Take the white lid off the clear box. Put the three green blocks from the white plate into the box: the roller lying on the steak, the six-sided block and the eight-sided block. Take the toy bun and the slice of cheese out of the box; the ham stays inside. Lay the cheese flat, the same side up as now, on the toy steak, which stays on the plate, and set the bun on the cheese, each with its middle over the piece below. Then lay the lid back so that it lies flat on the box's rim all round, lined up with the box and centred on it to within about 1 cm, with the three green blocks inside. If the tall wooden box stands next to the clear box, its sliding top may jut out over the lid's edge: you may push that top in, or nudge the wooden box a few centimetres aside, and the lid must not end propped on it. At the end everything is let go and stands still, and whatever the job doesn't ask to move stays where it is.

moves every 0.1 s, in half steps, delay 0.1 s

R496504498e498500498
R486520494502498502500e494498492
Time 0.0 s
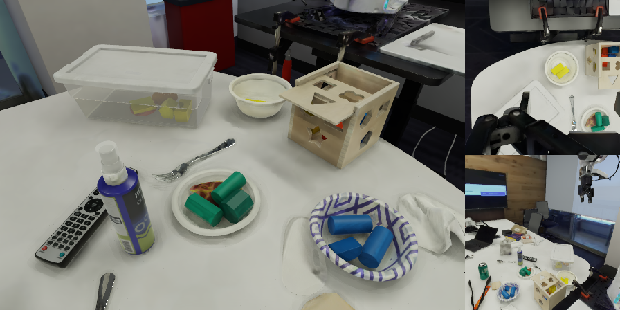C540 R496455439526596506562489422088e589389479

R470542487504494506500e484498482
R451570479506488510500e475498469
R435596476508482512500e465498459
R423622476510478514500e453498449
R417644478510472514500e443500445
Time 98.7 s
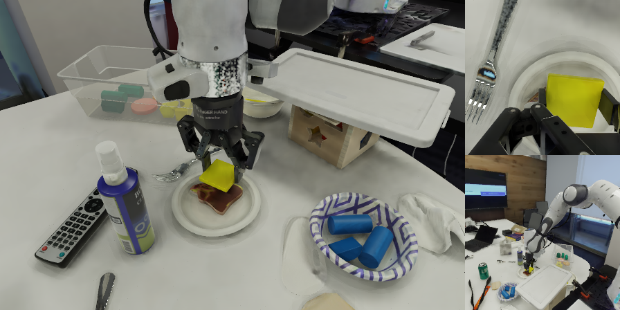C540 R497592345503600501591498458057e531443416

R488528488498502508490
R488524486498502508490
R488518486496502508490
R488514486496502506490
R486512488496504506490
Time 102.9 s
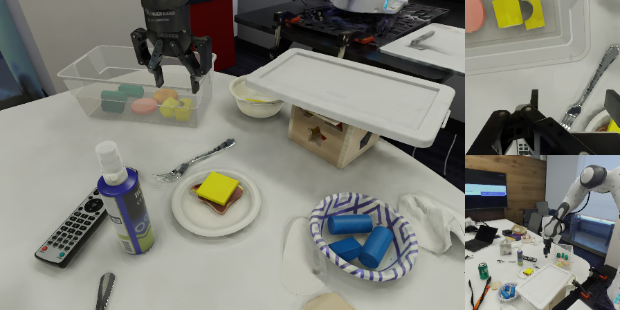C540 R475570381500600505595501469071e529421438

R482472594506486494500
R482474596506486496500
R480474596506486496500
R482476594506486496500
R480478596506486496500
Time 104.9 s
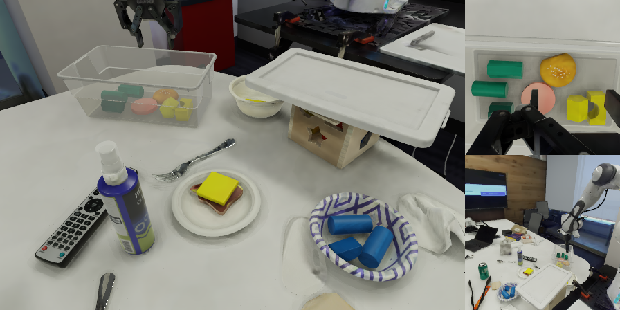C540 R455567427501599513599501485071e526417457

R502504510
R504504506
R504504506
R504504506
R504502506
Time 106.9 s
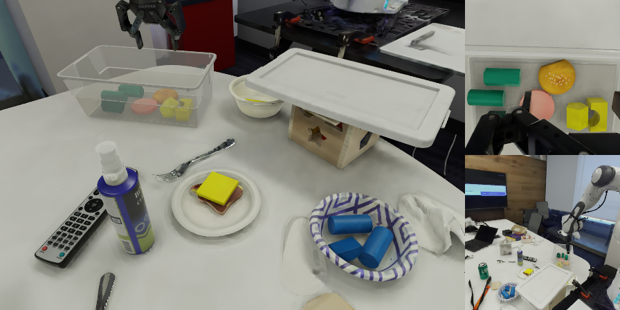C540 R456569429503599514599499484084e524419458

R492584496500526504500
R488584494500526506500
R488586492500520506500
R488582490498514506500
R486562492500508506500
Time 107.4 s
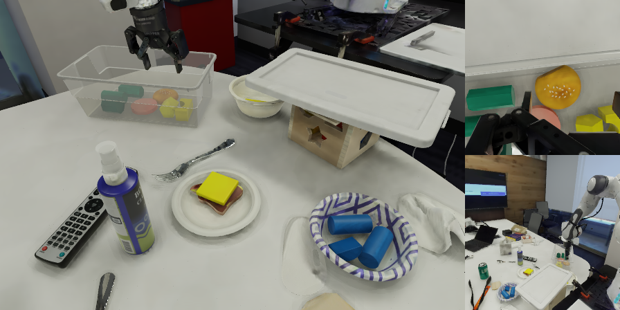C540 R457585430507599514595497470085e517429456

R486552494500506506500
R484544494500504508500
R486534494500504508500
R488530496500504508500
R488528496502504506500
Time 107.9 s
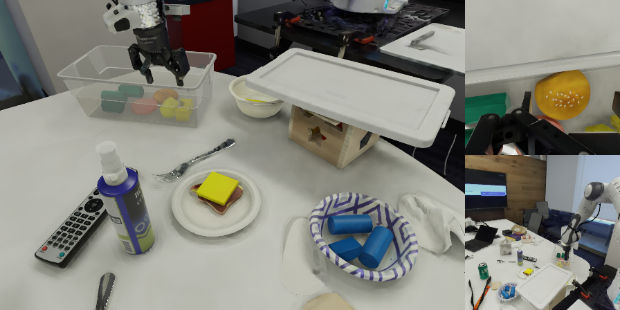C540 R457594429507599513595497469085e514437454

R488522498502504506500
R488522496502504506500
R488522498502504508500
R490516498502502508500
R490514498500502508500
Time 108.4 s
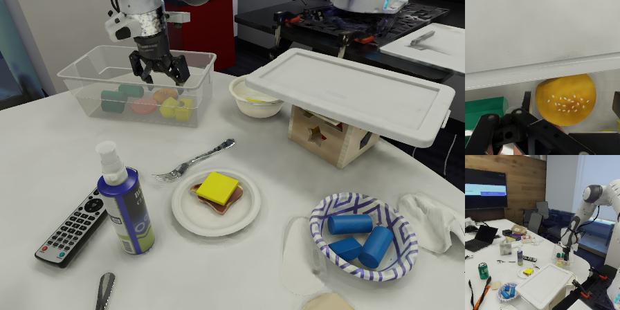C540 R457598429508599513595497468085e513440454

R490512498500502506500
R490512498502502506500
R490512498502502506500
R490508500502502506500
R490506500502502506500
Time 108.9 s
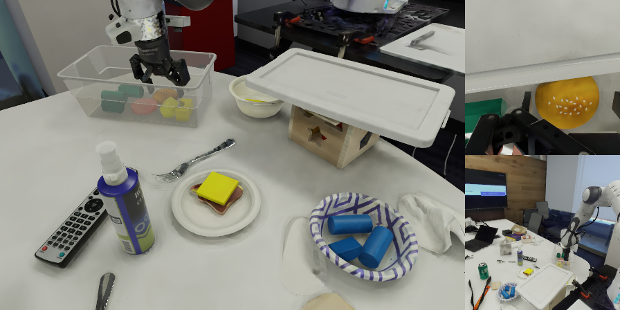C540 R457600429508599513595497468085e512442453

R490502500502502506500
R492502500502502506500
R492500500502502506500
R494500498500502506500
hold
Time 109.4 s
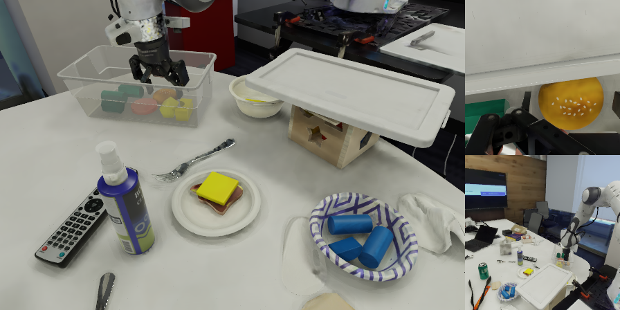C540 R456601429507599513595498468085e512442452

hold
R504500502
R506500502
R506500502
R504498500
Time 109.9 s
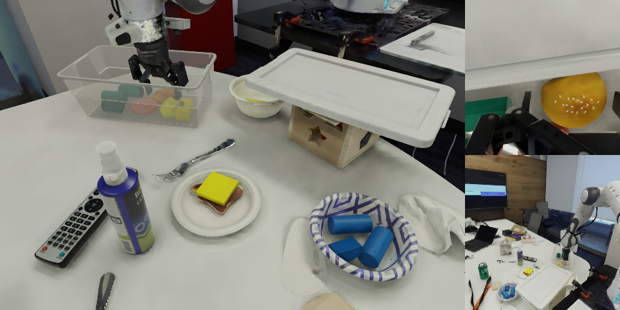C540 R455601429505599513594500467085e512443451

hold
hold
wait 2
R502496500500500500460
R502496500500500500460
R502496500500500500460
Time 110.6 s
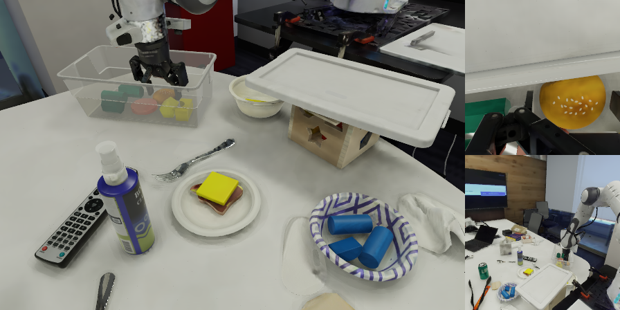C540 R455601429505599513594500467075e512443451

R500496500500500500460
R500496500500500500460
R500496500500500500460
R500496500500500500460
hold
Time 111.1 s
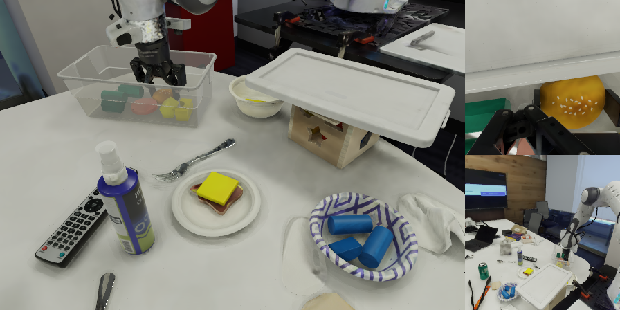C540 R455601429505599513594500467067e512442451

hold
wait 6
R500492500
R500484500
R502464500
R502448500
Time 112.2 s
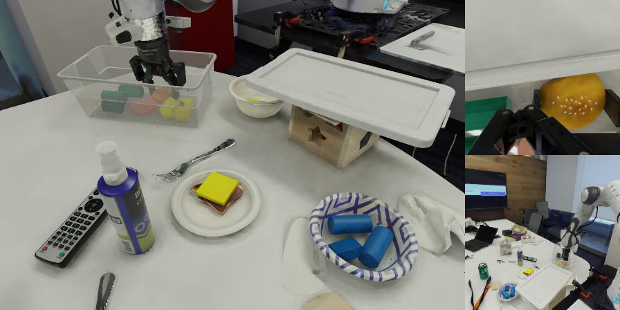C540 R455600429504599513594500467067e513441451

R506424496
R512406492
R525392471
R537384451
R550390427
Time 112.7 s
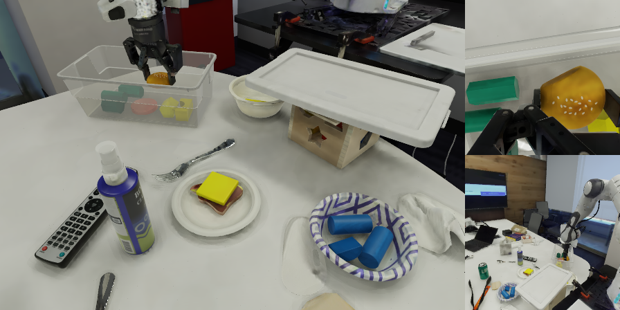C540 R455586425503599512594501467067e517431452

R558398411
R558420411504500496490
R554438415504500496490
R548450423
R544460429
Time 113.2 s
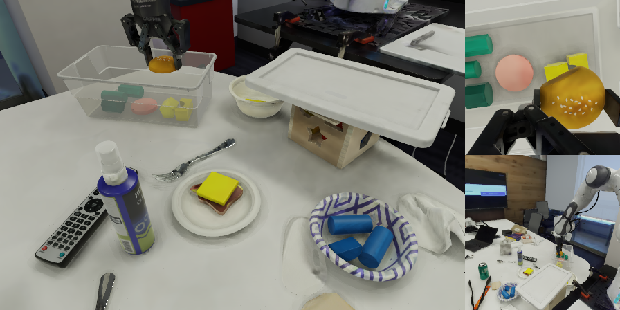C540 R463570409503599511595500468067e526420449

R540464429
R540466427
R538468423
R536470419
R534470417
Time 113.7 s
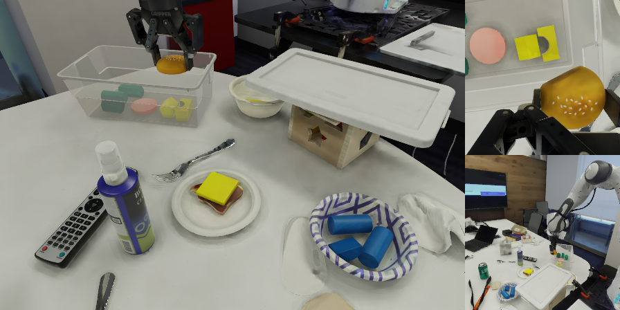C540 R472564393504599511595500468067e531417443

R519478442
R520482440
R520484436
R524482423
R518488438
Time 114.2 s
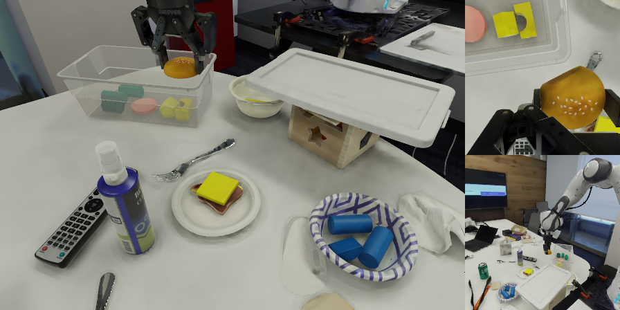C540 R478560380504599511595500468067e534416439

R520492432
R522496429
R524498417
R516502432
R518508426
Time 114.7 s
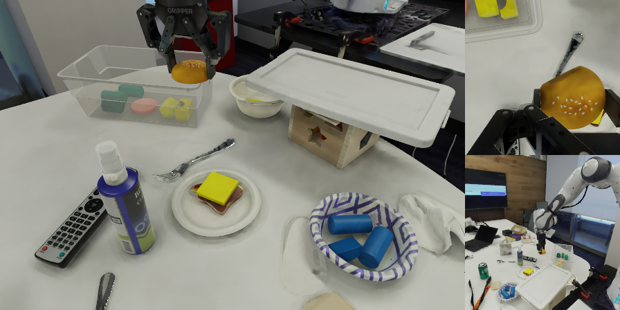C540 R484556368503599512595500468067e537416434

R520514422
R522516413
R516516430
R514522432
R512524440504504498490
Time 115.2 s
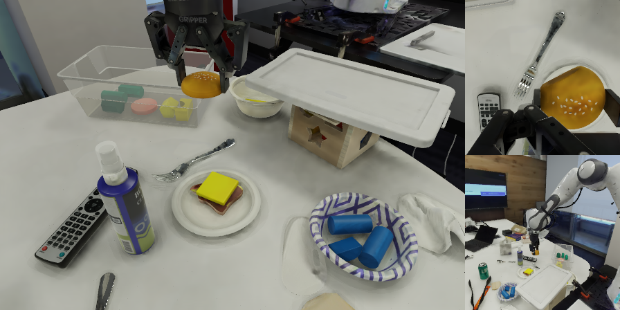C540 R490556355503599512595500469067e538419429

R509526442504504498490
R509526446
R505524452
R499522464
R495524472
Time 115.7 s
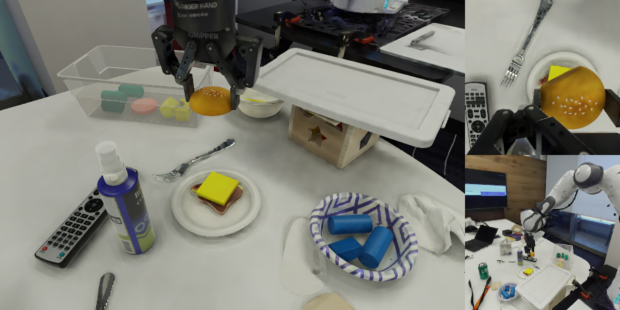C540 R494558347503599512595500468067e538423424

R495526478
R495528480
R494530482
R495530480
R494528482
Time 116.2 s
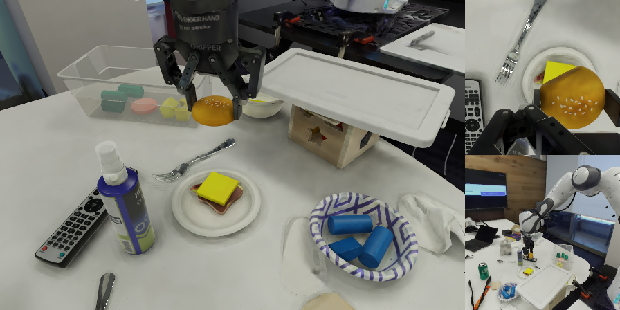C540 R495560345504599511595500467067e538425423

R492522484
R490518488
R488514490
R488512492
R488512494
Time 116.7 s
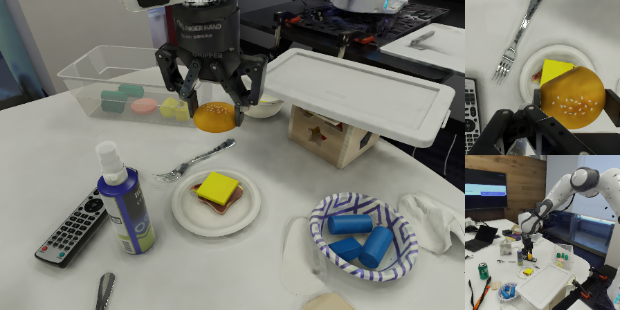C540 R495562343505599512594499467067e537427421

R490512494
R492510496
R494506498
R496502500
R496498502
